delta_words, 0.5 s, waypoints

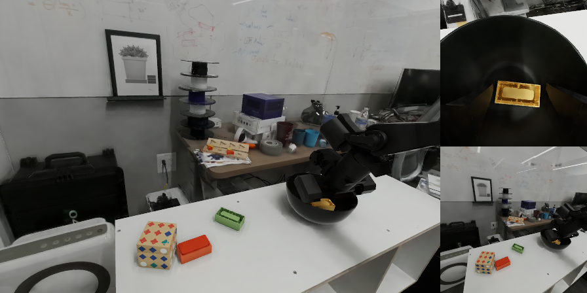R 292 330 470, -3 87 49, 98 -8 20, 75. Camera 371, 3 40 92, 100 -7 0

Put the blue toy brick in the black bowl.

R right 3 up 15 tipaway 0 close 1
